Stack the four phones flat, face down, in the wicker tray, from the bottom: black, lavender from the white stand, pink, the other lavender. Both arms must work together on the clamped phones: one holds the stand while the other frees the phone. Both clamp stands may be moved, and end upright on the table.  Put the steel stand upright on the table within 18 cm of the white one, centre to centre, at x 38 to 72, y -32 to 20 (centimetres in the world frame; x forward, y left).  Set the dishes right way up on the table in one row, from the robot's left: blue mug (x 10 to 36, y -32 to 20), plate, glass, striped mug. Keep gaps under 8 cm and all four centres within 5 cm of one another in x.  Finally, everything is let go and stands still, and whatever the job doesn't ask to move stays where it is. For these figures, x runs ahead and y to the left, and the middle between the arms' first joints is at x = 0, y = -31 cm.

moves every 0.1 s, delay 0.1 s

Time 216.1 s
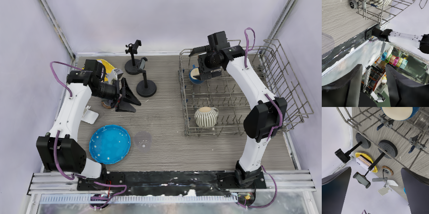C560 R537687411479582554521557421086 L477677353582556508555418515039

R527540509478529488500
R524542509480527489500
R519544510484521491500
R515544513489516493500
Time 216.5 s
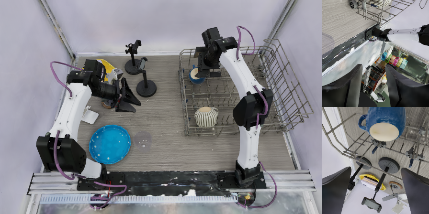C560 R542695417497591542503542409086 L477677353582556508555418515039

R512543511493510495500
R509539511496506496500
R509533508497504496500
R510533506496504496500
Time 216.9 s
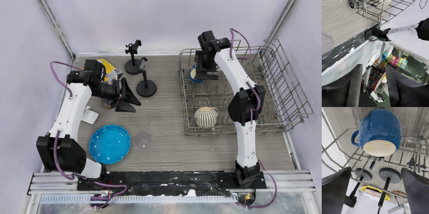C560 R543705420503593536497536407086 L477677353582556508555418515039

R510529504496503496500
R509525502496503496500
R508521501497503496500
R507518501497503496500
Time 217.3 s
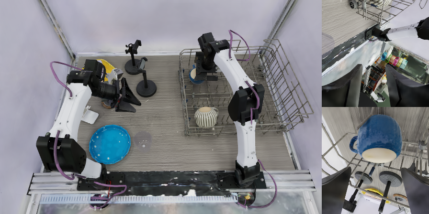C560 R544707421503594535497535406086 L477677353582556508555418515039

R507518501497502496500
R507517501497502496500
R506516500497502497500
R505512500498502498500
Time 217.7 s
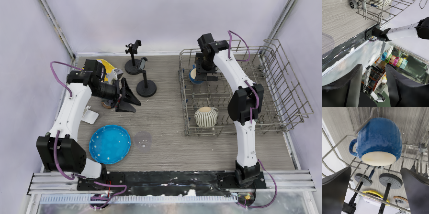C560 R545710421505594534496534406086 L477677353582556508555418515039

R503506499
hold
R500498501
R499497500
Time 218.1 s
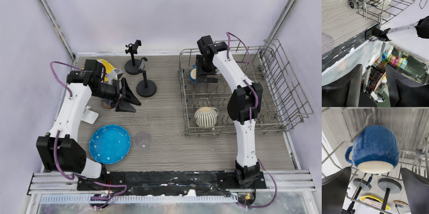C560 R546713421507594532495533406086 L477677353582556508555418515039

R499497500
R500498499
R500498499
R499498499
R499497500
R499497500
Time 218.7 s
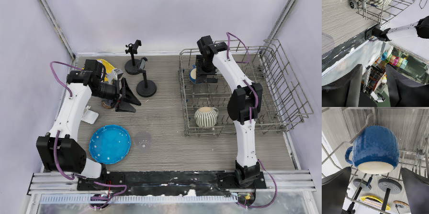C560 R546713421507594532495533406086 L477677353582556508555418515039

R499497500
R500498501
R500500502
R501502502
R501504503
R502506503
R502508503
R501509503
R500508503
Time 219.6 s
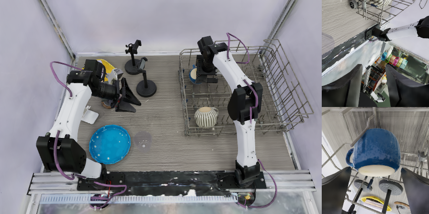C560 R547714422507594533494533406086 L477677353582556508555418515039

R500508502
R500509501498499500500
R500509500
R500506501
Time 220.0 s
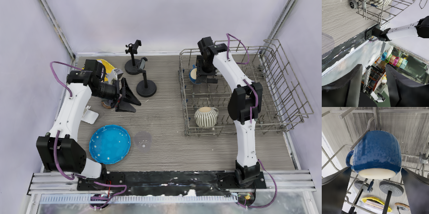C560 R547715422507594533494534406086 L477677353582556508555418515039

R499506500
R499506500
R499506500
R499504500
R499502500
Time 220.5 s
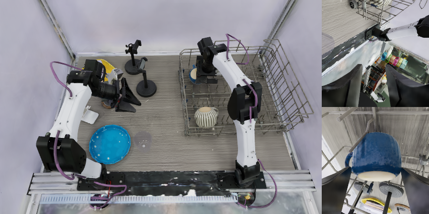C560 R547716422508594532494533406086 L477677353582556508555418515039

hold
R499499499
hold
hold
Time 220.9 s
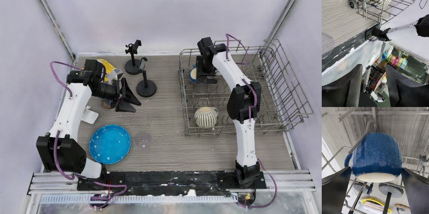C560 R547717423507595532495532405086 L477677353582556508555418515039

hold
hold
hold
R500499500501500500460
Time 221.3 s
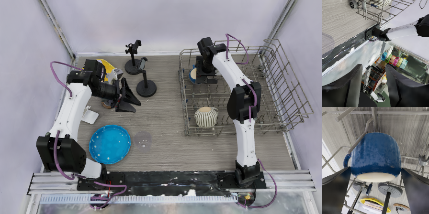C560 R547717422507595531495532405086 L477677353582556508555418515039

R500499500501500500460
R500499500501500500460
R500500500500500500460
R500500500500500500460
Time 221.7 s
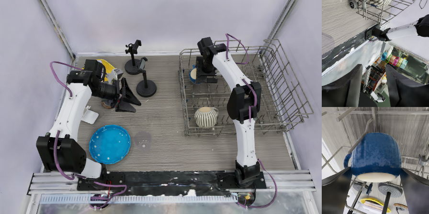C560 R547717422507595531495532405080 L477677353582556508555418515039

R501494495499500500490
R501489491497500499490
R501479490497500499490
R499469490
R497459497503500501490
R495453503507500502490
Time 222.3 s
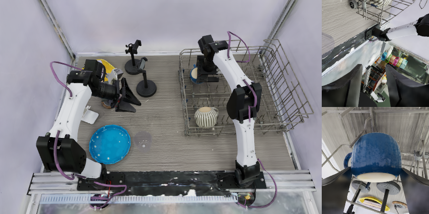C560 R547712421508595529496530405080 L477677353582556508555418515039

R495446504512498505490
R494437506517496507490
R495431499520491510490
R496415494525487512490
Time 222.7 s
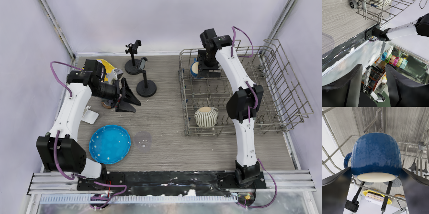C560 R546703421505594534497534406080 L477677353582556508555418515039

R493405486530485515490
R491402484533483517490
R482415480532482517490
R473428479530480517490
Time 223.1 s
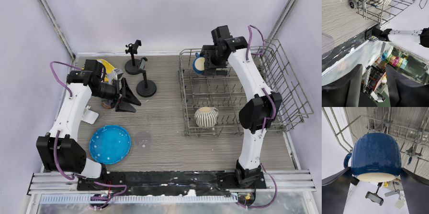C560 R547686414491587548503548413080 L477677353582556508555418515039

R466442479529479517490
R462449478528479517490
R458451477529479518490
R453447476530478519490
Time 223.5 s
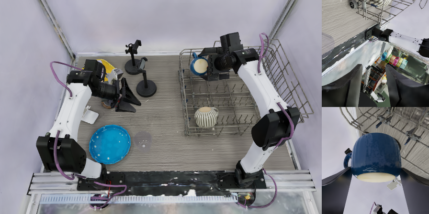C560 R542679402471577557510562422080 L477677353582556508555418515039

R450446474532476520490
R449446473532476520490
R451448472532476520490
R451449470531476520490
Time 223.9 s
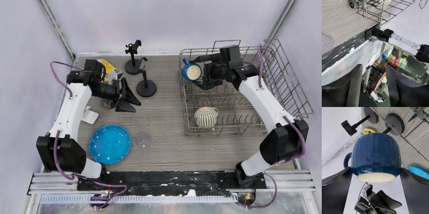C560 R531677393451563560515574435080 L477677353582556508555418515039

R453449469532476521490 L487499496497498495500
R454449466532476521490 L474498491493496490500
R456449464532476522490 L470491492489494486500
R458448462533476522490 L472482496487492483500
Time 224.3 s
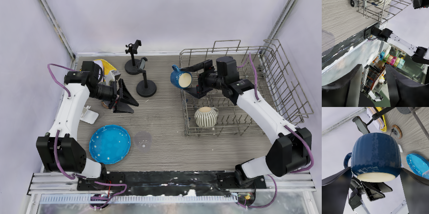C560 R522677384435550558516583447080 L473677352584554509552417520039

R461447460533476522490 L498474501488497482500
R464446458533476522490 L518468507489501483500
R467445455534476523490 L530470510494504486500
R470445452534476523490 L533475511496504489500
